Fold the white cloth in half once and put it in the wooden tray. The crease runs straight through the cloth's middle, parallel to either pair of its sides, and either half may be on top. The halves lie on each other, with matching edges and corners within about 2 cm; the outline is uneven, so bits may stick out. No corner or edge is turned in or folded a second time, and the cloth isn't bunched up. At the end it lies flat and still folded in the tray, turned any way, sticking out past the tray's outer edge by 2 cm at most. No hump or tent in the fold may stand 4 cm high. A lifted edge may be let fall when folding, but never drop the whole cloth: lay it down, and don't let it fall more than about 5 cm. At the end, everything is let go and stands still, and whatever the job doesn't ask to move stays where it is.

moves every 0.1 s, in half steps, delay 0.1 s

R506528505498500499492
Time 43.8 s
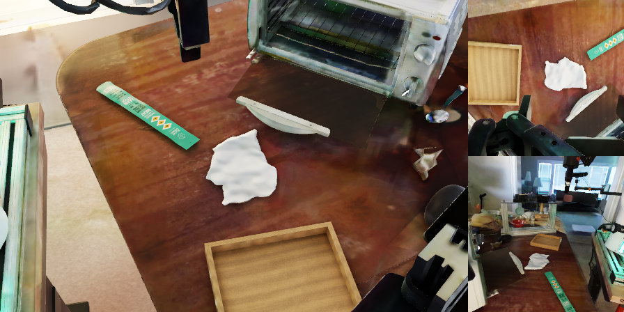C548 R484596379498599514470486594088e371502346

R514558512498500499492
R521584517496498500494
R517572515
R520576519496498500493
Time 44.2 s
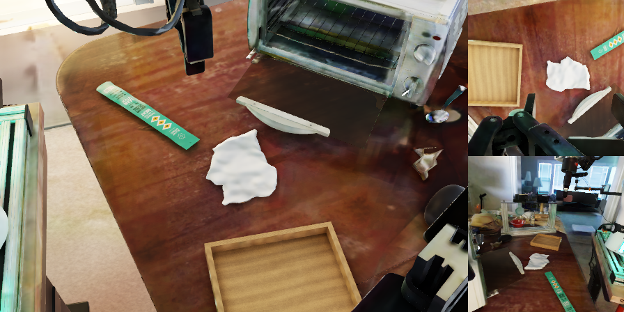C548 R486602380498599513470487595080e375501347

R523578520496498498493
R525588521496500498494
R517570520
R519574520497500501493
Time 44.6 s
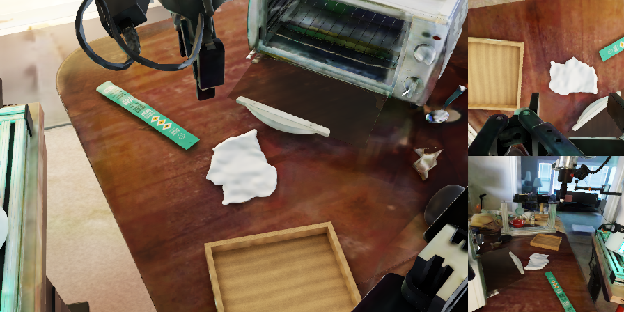C548 R488614382498599511469489595073e384497350

R522576522496500500493
R525586526496500498494
R520570523
R520576523497502501492
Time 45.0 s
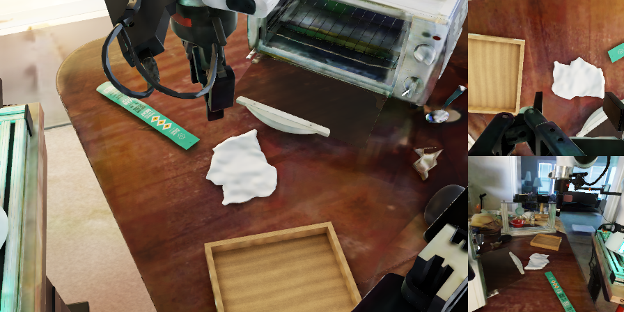C548 R491624384499600508468492594066e395495353

R522578524497502501492
R527588527496502498493
R522570522
R524574523497504501493
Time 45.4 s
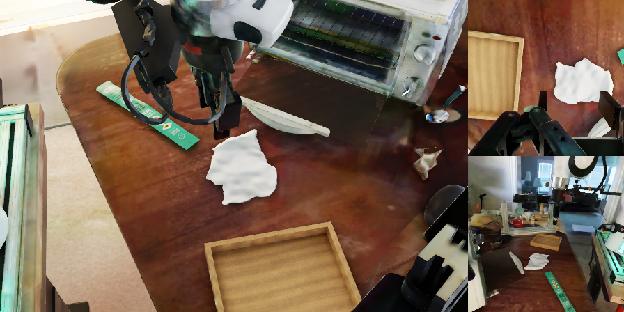C548 R493636385499600506467494594058e408494357

R530578526497504501493
R534586530497502501493
R529570528
R529578528497502501493
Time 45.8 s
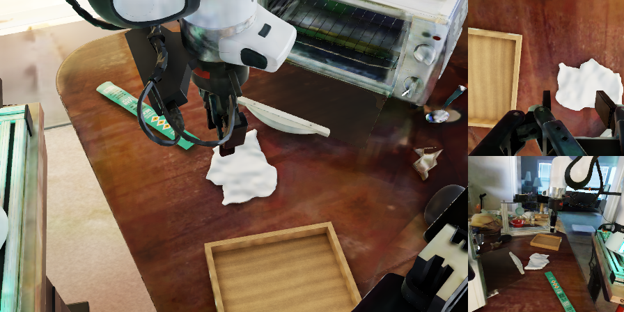C548 R495646387499600504467496594051e421495362

R531582527496504498493
R533586528496504498494
R529574523
R528568520496500500492
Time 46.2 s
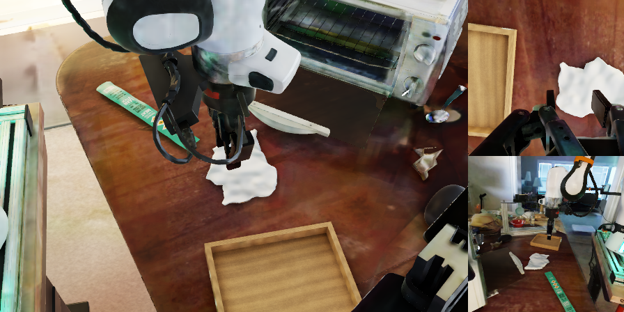C548 R498657390499600503467497594044e434500367

R527558518496500498492
R527550518496500498492
R524544514
R522538511
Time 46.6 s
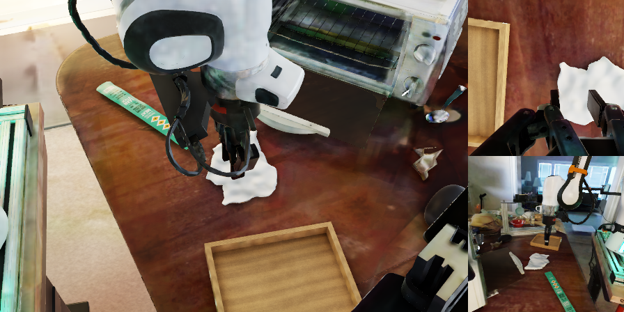C548 R500665392499600501467498594036e444504372

R521530508
R520526505
R518522504
R517522506
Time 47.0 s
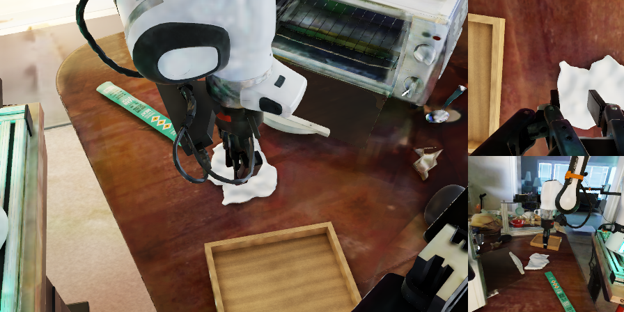C548 R501670393499600501466499594036e449508374

R517522506
R515516505
R513510506
R511504505
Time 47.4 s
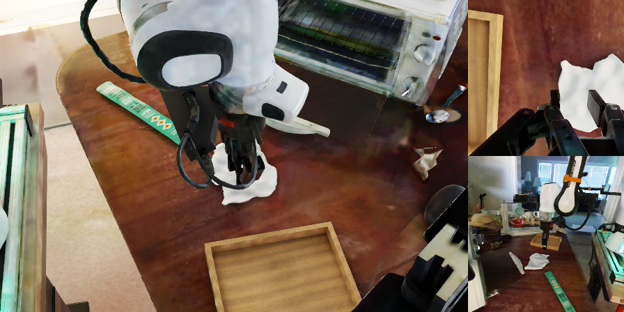C548 R502672393499600501466499594036e451510375

R511502505
R511500505
R510500503
R508500502
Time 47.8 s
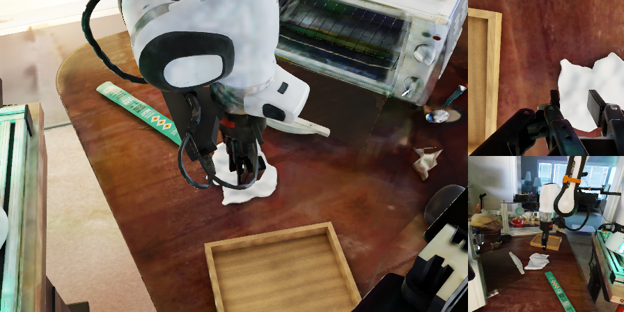C548 R502673394499600501467499594036e452510375

R504500500
hold
hold
hold
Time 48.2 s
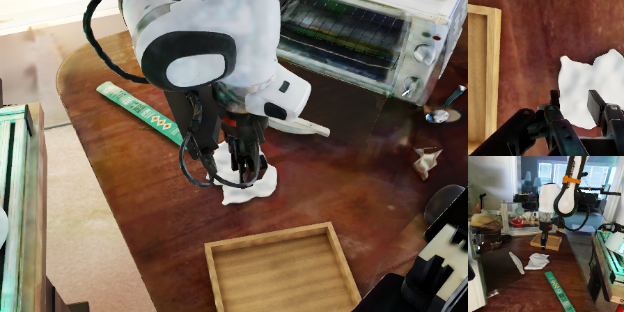C548 R503673394500600501467499594036e452510375

hold
R509528495498500499500
R515558492498502499500
R516562490
R512564495
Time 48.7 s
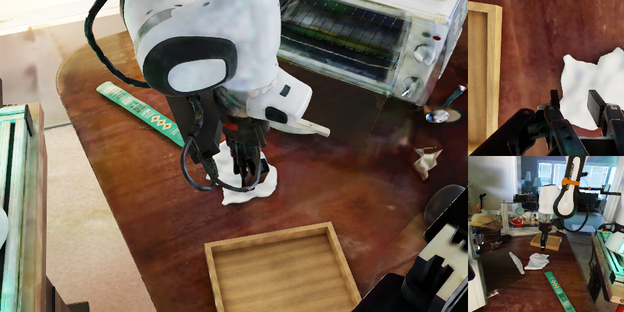C548 R504676393500600500467500595036e454512376

R508556497
R506542501
R504532500
R504522502
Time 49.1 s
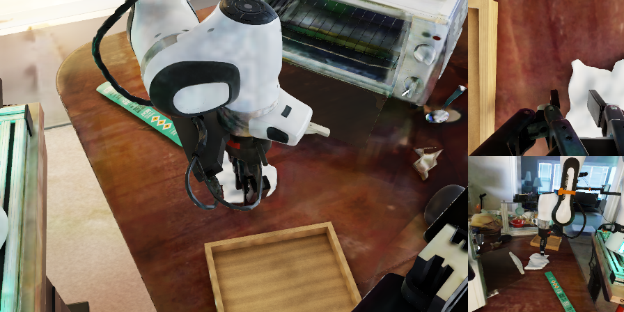C548 R505684392500600499468501595036e460518379

R504514502
R502508501502500501464
R502506501502500501464
R500506500502500501467
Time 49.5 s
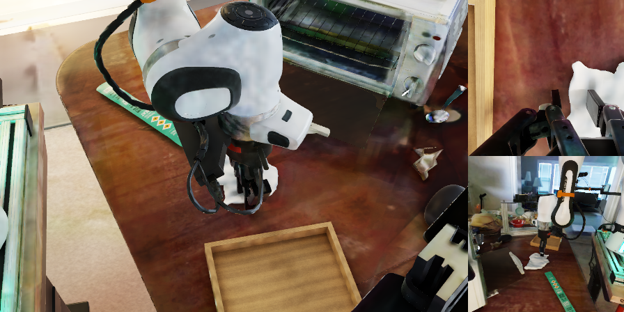C548 R505685392501600499468501595028e462520379

R496506498501502503477
R495508497501502503486
R494508499501500503491
R496506500501500503491
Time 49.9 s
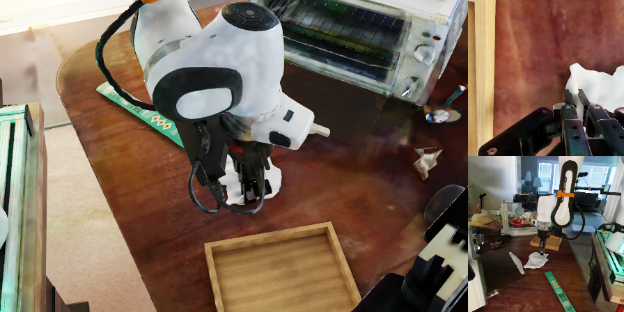C548 R506685392501600499468501595009e462520379

R496506500501500503491
R496506500
R496506500
R496506500
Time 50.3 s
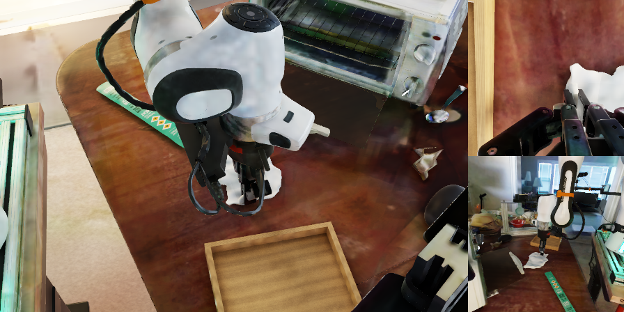C548 R506685392501600500469500595009e462520379

R496504500
R494482504
R493460505497498505491
R491420509498498508491
R491384513497498510491
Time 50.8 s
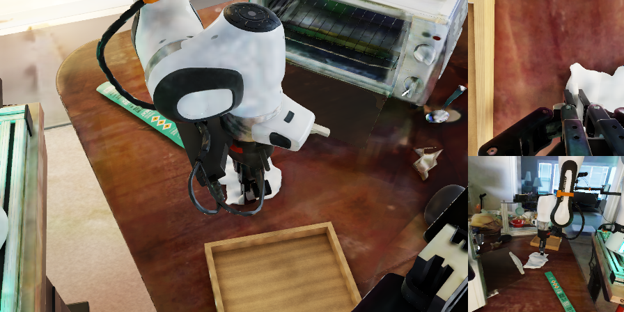C548 R505685392499600500469500595009e461519378

R493348519496498509491
R492326521496500507491
R489358513
R487400505
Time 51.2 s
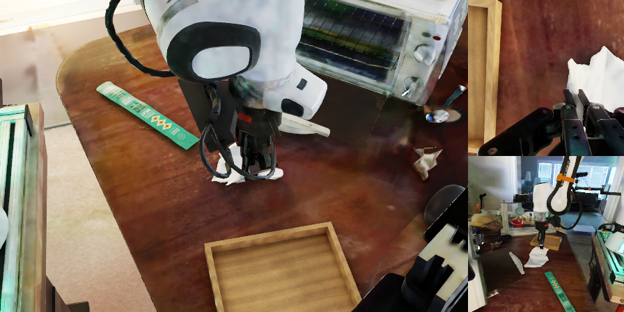C548 R506670395494600498468500595009e452511376

R482442496
R479470492
R481480493
R484478496
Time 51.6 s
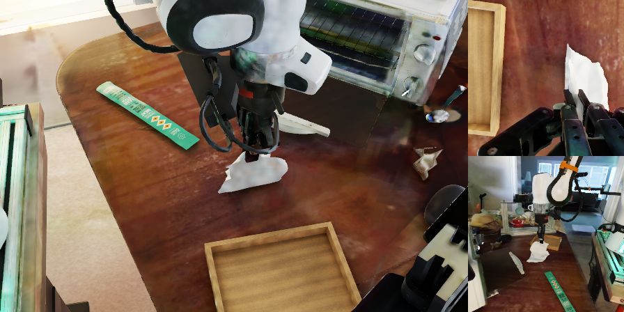C548 R506663396493600498468500595009e445505373

R489478499
R493478501
R496484500
R498492499
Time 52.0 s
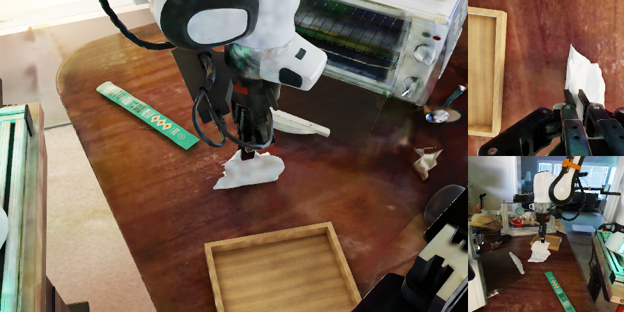C548 R504661395493600498468500595009e443504373

hold
R503504499
R503506499
R504506502
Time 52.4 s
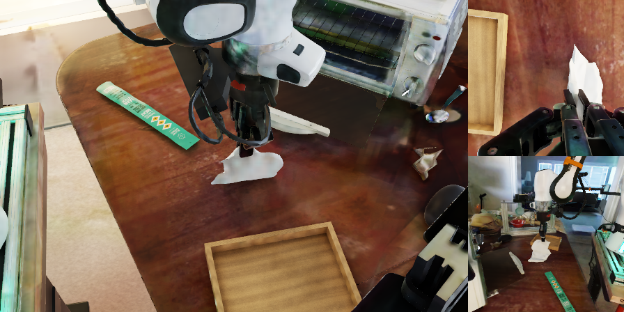C548 R503660395494600498469500595009e441503372

R504506502
R504506502
R504506502
R504506502
R504506502
R504504502
R505502503
R505502503
R505500503
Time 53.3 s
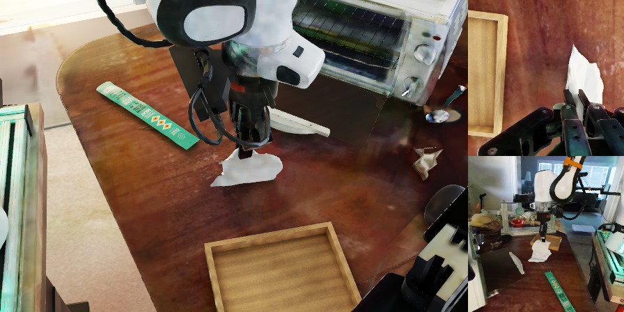C548 R503660395493600497469500595009e442504373

R504500502
hold
hold
hold
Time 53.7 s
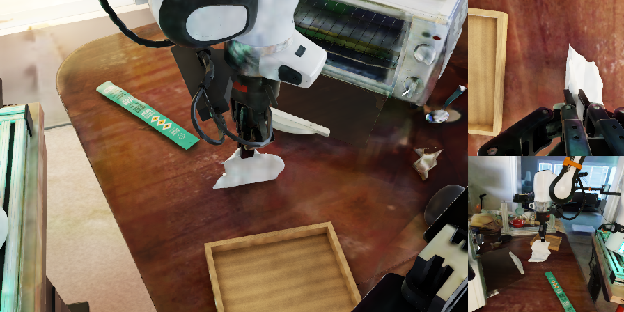C548 R504660395493600498469500595009e442503372

hold
R500466500499498502491
R500432500499498506491
R498398499498500508491
R496372498498500508491
R495368487498500508491
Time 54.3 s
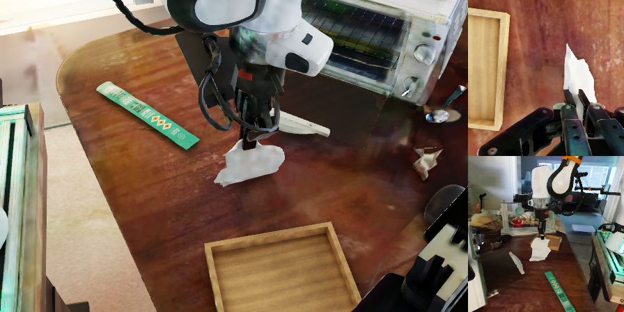C548 R505654396490599497468500595009e438502371

R495376475498502508491
R498408445497504505491
R505438422498506504491
R502466428
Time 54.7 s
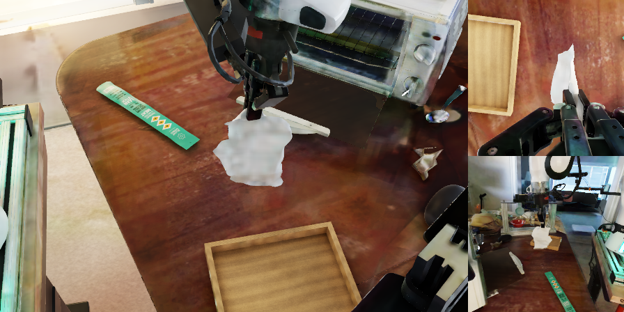C548 R507637392487599495470501595009e429497365

R503482421501504503491
R503490417502502501491
R502492419
R503494412502500501491
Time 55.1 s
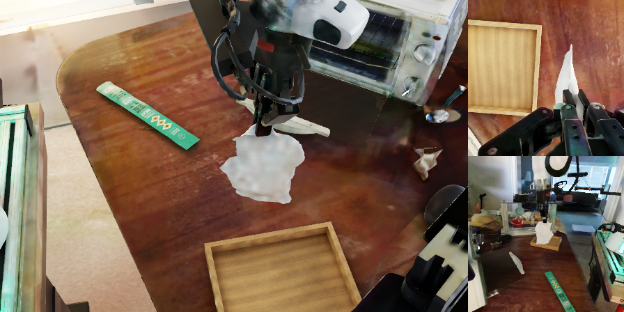C548 R509636381487599495473501596009e427497363

R504494411504500502491
R503494417504500502491
R505496413504502502491
R506496411
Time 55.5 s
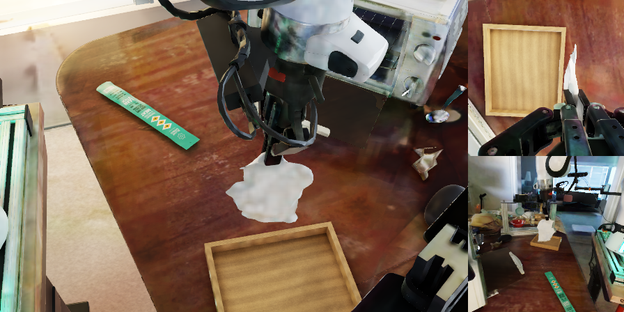C548 R511636368487599496476501597009e428497360

R507498419502500501491
R512504417502500501491
R517512417502502501491
R515534438
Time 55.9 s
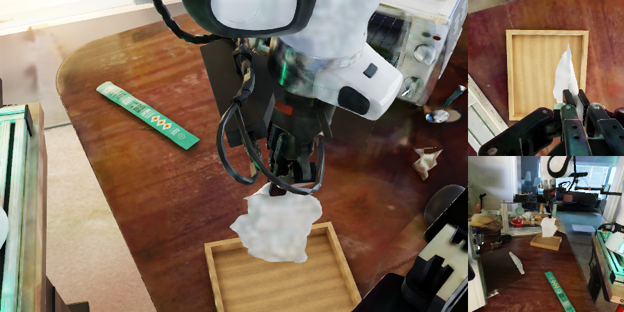C548 R512636356486599496480501598009e429497358

R513554460
R508572493503496499491
R504584515504496496491
R500586536506496492491
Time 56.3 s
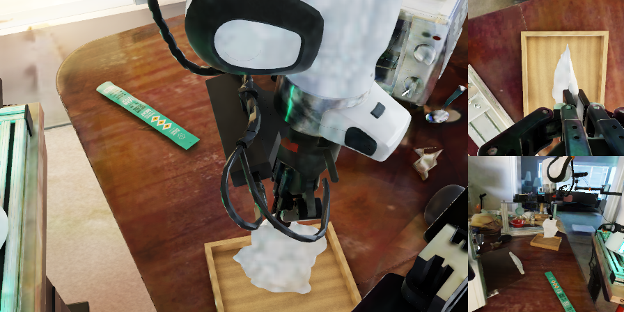C548 R514644349486599495481502598009e435499358

R495584551506496487491
R488580561507496486491
R484578564507496486491
R482574563508498484491
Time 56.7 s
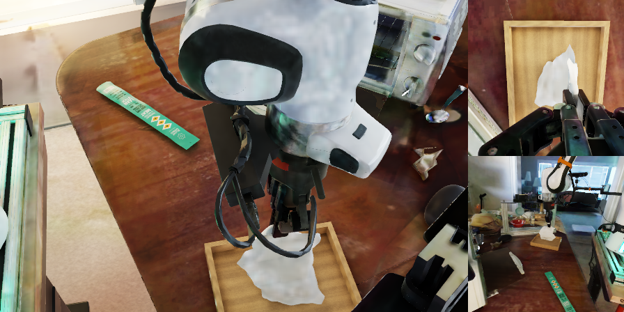C548 R514654355491600497480501598009e442502361

R482574558506498483491
R488562523504498487491
R494548490503498490491
R503534453503498495491
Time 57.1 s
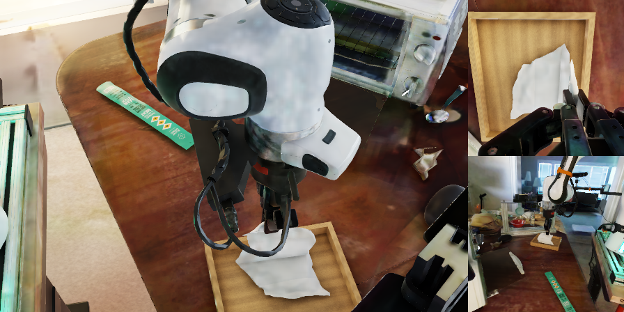C548 R512666363498600499480501598009e449506364

R511522427
R518524419
R519528425
R517528448
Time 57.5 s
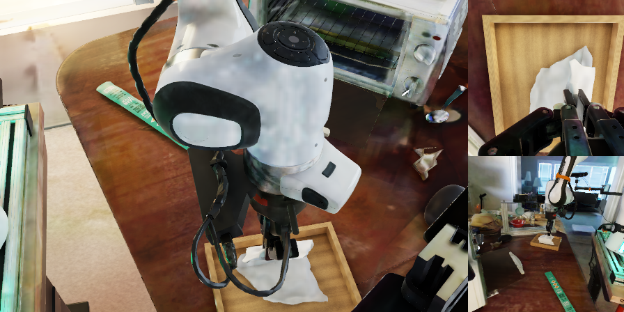C548 R513669354498600499480501598009e453509361

R514532462
R513534473
R513532478
R512526481
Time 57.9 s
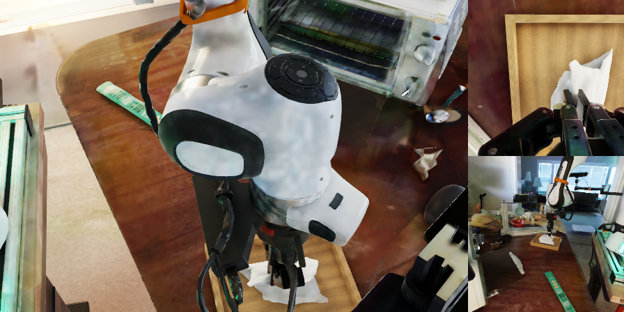C548 R514673347498600499480500598009e458512358

R511522483
R509520487
R508518488
R506518487
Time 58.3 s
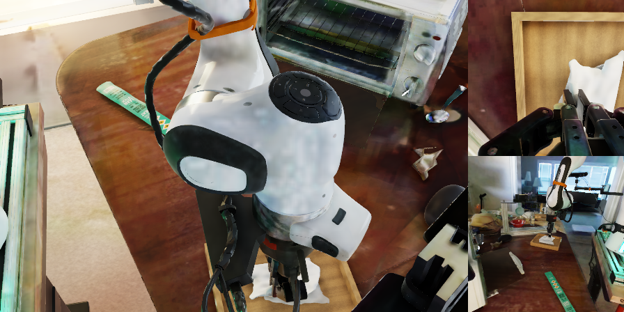C548 R515676345498600499480500598009e460514356

R507518486
R507518486
R505512489
R505508494
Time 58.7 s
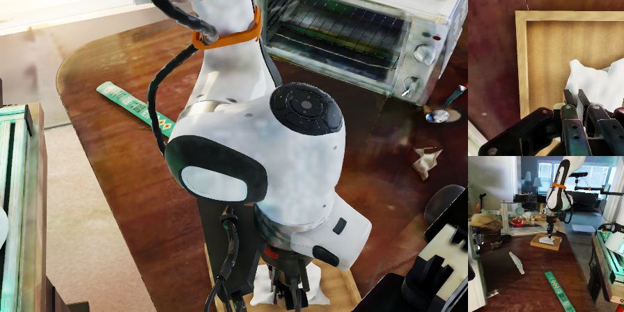C548 R515679344498600499480500598009e462516355

R504504496
R504500497
R504500497
R504500496
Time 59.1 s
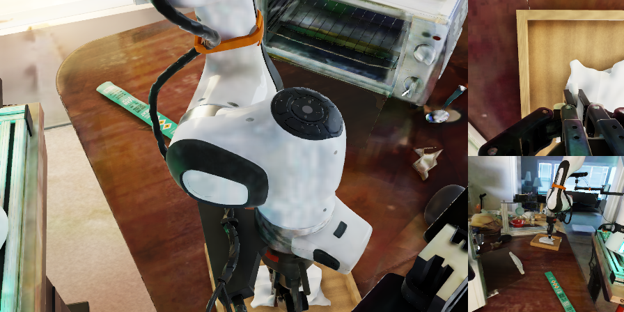C548 R515679344498600500480500598009e463517355

R502500496
hold
hold
hold
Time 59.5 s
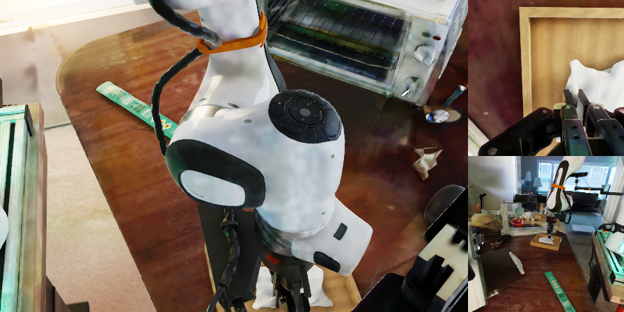C548 R516679343499600500479500598009e463517355

hold
hold
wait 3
R499498497500500500514
R499498493
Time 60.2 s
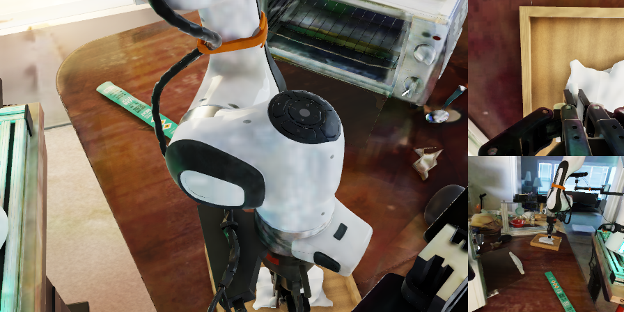C548 R516679343500600500479500598009e463517355

R500496491500500500511
R501494489
R502466492
R501438494
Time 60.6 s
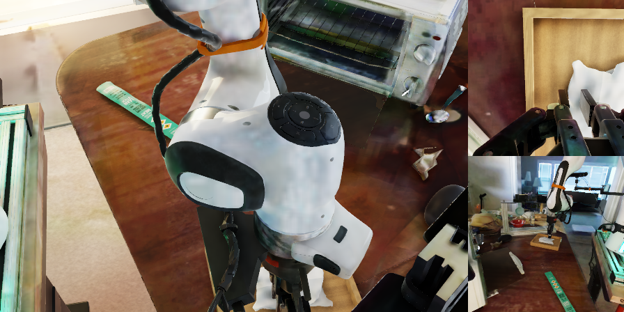C548 R516679342500600500479500598020e462516354

R502390496500500500535
R494352499499500502535
R487324503499498502540
R479360507501500503540
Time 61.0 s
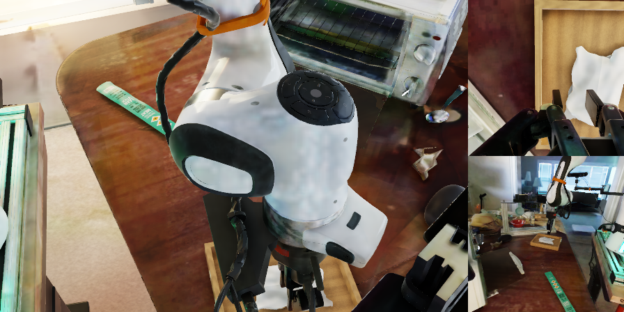C548 R519669341501600500478500598036e456511355

R473358509501502503540
R468406506500504504538
R471440504498504504529
R474468503498504504520
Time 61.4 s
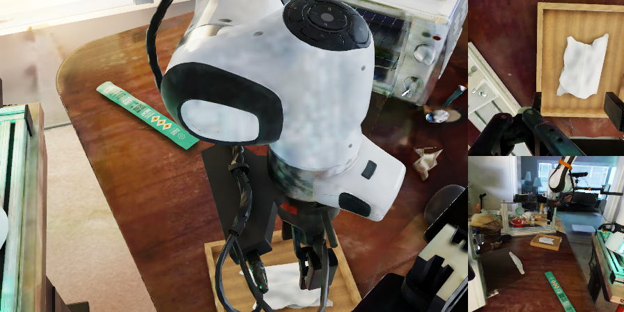C548 R519651341502600501477499597072e441502356

R477486502497504505511
R479492501497504505500
R482490500497504505500
R488490501498504504500
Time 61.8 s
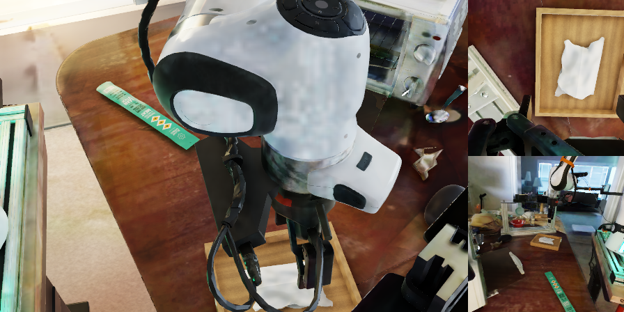C548 R517649341501600501477500597088e438500356

R493490501
R496492500
R497496501
hold
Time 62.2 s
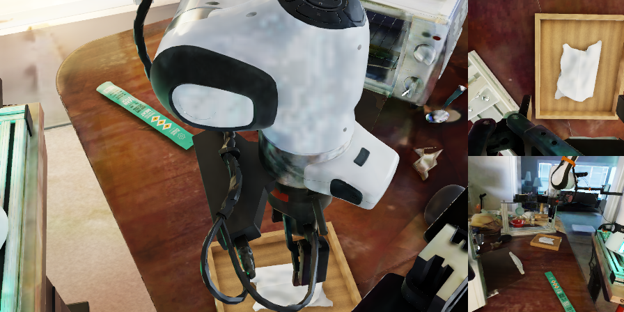C548 R516648342500600500479500598088e437500356

hold
hold
hold
hold
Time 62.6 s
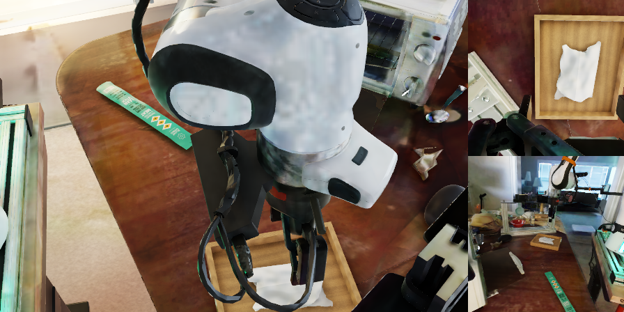C548 R516648342500600500479500598088e436499356

hold
hold
hold
hold
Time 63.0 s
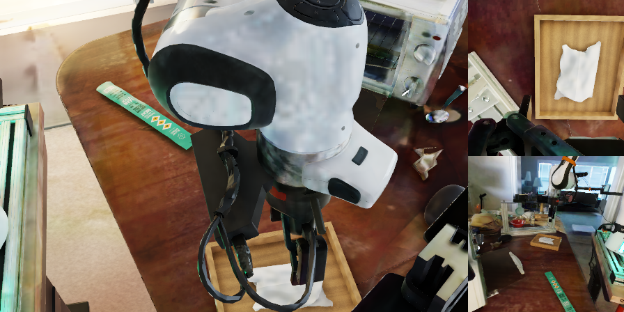C548 R516648342500600500479500598088e436499356

hold
hold
hold
hold
